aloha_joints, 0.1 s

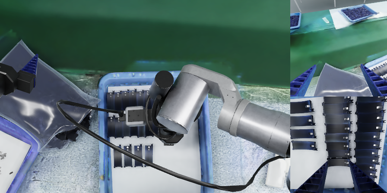R joints -65 -24 73 -75 -64 68 -119, 353 -14 25, -1 17 -98, 100 8 0, 51. L joints -4 28 24 -126 48 73 102, 445 309 265, 80 -24 -55, -28 -96 1, 103. Camera 134 24 1156, 25 1 -97, 5 -100 0
[-0.070, 0.494, 0.412, -2.204, 0.838, 1.279, 1.781, 1.00, -1.138, -0.425, 1.282, -1.310, -1.110, 1.186, -2.076, 0.49]

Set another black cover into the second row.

[-0.070, 0.494, 0.412, -2.204, 0.838, 1.279, 1.781, 1.00, -1.135, -0.418, 1.285, -1.302, -1.106, 1.185, -2.073, 0.45]
